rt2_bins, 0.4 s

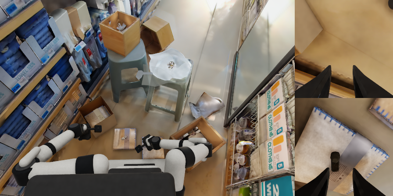R 305 -67 92, 4 5 -100, 85 53 6, 33. L 322 339 261, 0 0 -100, -99 -17 0, 31. Camera -99 -33 1359, 55 -2 -84, -3 -100 1

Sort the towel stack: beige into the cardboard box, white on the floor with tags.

0 128 139 196 135 142 128 0 128 128 128 128 128 128 164
